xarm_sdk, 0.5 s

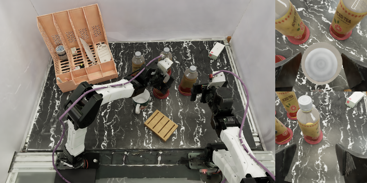R 298 -280 162, 95 9 -29, 10 -99 1, 91. L 378 -108 118, 56 -68 -47, -77 -64 0, 89. Camera -178 -3 938, 51 3 -86, 0 -100 -3
right.set_servo_cartesian([298.0, -280.3, 162.4, 178.9, -73.2, 6.8])
right.set_gripper_position(850)
left.set_servo_cartesian([378.3, -108.2, 117.7, -179.7, -62.0, -50.8])
left.set_gripper_position(829)

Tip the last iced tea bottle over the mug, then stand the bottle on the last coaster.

right.set_servo_cartesian([297.9, -280.3, 162.1, 178.9, -73.2, 6.8])
left.set_servo_cartesian([377.9, -107.2, 113.5, -179.5, -61.0, -51.0])
left.set_gripper_position(850)
